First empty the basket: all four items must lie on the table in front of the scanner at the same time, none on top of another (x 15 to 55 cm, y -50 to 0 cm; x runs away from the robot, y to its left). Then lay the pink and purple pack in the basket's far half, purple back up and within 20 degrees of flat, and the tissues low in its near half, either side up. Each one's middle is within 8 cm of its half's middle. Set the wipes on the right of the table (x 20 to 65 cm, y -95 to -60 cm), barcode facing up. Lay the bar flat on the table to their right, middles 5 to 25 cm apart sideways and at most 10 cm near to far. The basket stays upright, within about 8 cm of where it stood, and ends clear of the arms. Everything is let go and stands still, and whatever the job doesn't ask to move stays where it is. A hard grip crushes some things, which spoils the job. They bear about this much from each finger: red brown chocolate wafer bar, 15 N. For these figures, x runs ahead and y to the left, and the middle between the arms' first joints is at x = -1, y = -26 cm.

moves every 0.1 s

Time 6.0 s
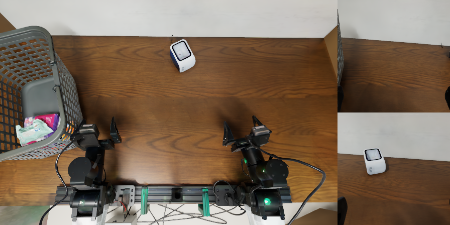C570 R558648300480509598598495521097 L438649298493510599600497508097

L512487498500505500495
L523473497500511500495
L533454493499512496500
L537437490499511491500
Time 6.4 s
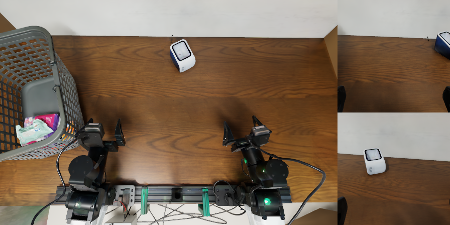C570 R558648300480509598598495521097 L447645297506517598600496495093

L525436489496501486500
L507438490494489482500
L487438498493479482500
L474436504494474481500
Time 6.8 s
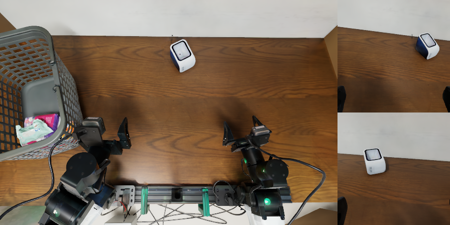C570 R558648300480509598598495521097 L453629293506529595599483498093

L467439509495472482500
L467445511495474483500
L466453512496475484500
L468459513496476484500
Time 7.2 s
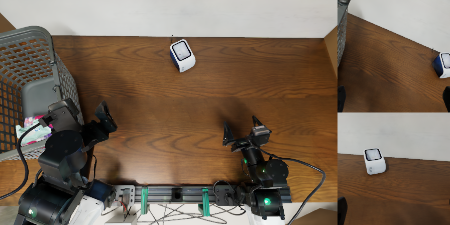C570 R558648300480509598598495521097 L442615296484540590592472529093

L470467511496478485500
L472472510496479485500
L472478508496479486500
L472481507497479486500
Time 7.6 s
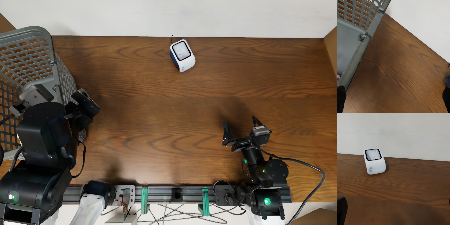C570 R558648300480509598598495521097 L431611298468552579577466554093

L472486505497478487500
L471489504497478488500
L470492503497478489500
L470494503497477490500
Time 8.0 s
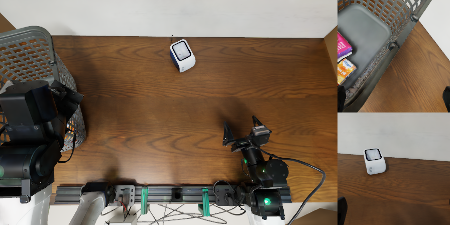C570 R558648300480509598598495521097 L422611298456564563558466574093

L470498502497477490500
L469500502497477490500
L468502501497477491500
L469504501497477491500
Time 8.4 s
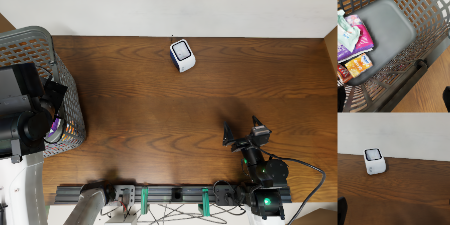C570 R558648300480509598598495521097 L412617298450575543534471590093

L469508501497477491500
L469508500497477491500
L469512501496477491500
L469514501496477491500
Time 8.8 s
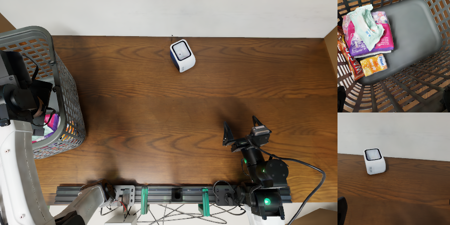C570 R558648300480509598598495521097 L402624297450584522508479598093

L470517501496477492500
L470518501496477492500
L471520501495477492500
L472520501495478493500
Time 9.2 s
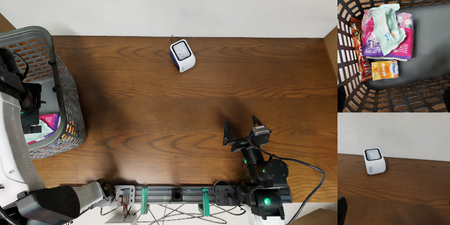C570 R558648300480509598598495521097 L393633295457590501483491598093

L479513502498484496500
L482509503499486497500
L483506502500487497500
L482507503499487497500
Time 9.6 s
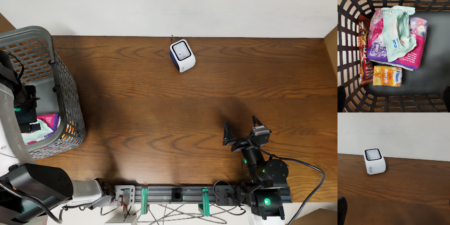C570 R558648300480509598598495521097 L389638295462592491470496595093

L485508503499489498500
L488504504500491499500
L489502503500493500500
L488500503501493500500
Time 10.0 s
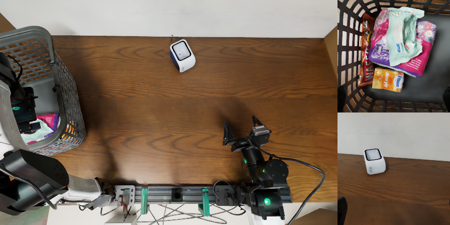C570 R558648300480509598598495521097 L386642295466593484461501592093

L489501503500493500500
L489502503500494499500
L489503503500494499500
L490501503500495500500
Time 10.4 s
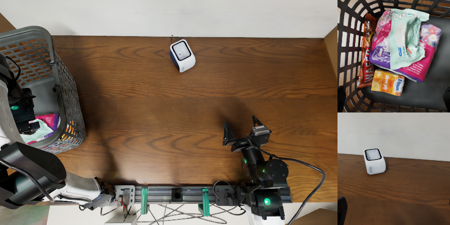C570 R558648300480509598598495521097 L384644294469593481457504590093

L492498503501496501500
L493496504501497501500
L493495504
L493496504
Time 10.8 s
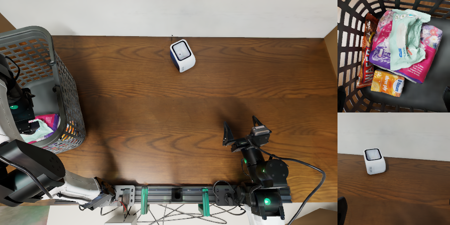C570 R558648300480509598598495521097 L384644295470593480455505589093

L494497503
L496497502
L497498501
L498499501
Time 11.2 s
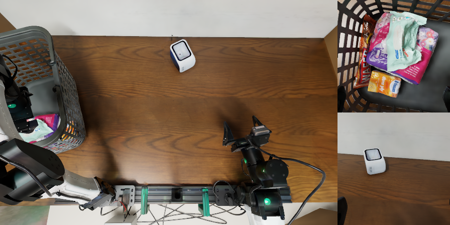C570 R558648300480509598598495521097 L383643295469593481454503589093

hold
hold
hold
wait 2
L496514500500501501500
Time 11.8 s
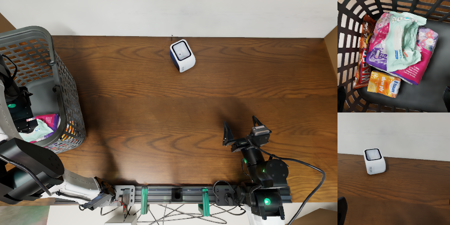C570 R558648300480509598598495521097 L382644296469593481454503589093

L492529500500502501500
L494530496
L496534492496503498500
L493538495498504499500
